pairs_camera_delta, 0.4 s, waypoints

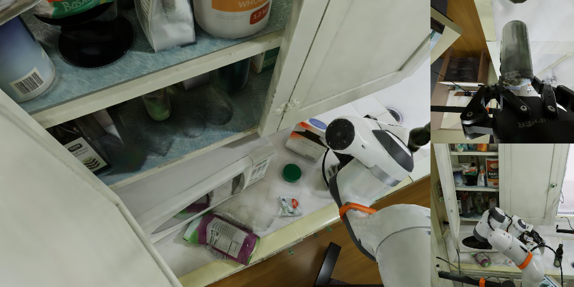R 511 -15 850, 73 2 68, -39 -81 43, 67. Camera 1006, 0 -44 -90

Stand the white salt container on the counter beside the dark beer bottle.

position x=+28 y=+23 z=+59 rotation rx=+2.0 ry=+1.2 rz=+2.6 grip=-40
